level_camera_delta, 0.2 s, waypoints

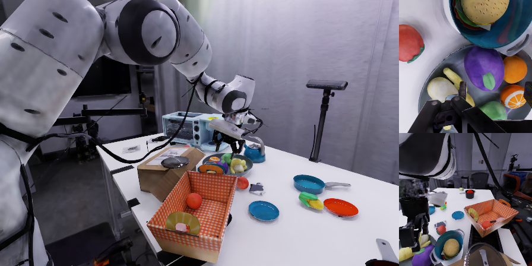R 99 329 817, -20 95 23, -80 -29 52, 72. Camera 446, -1 27 96, 100 4 0

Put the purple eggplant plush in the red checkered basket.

R499502500499500499501
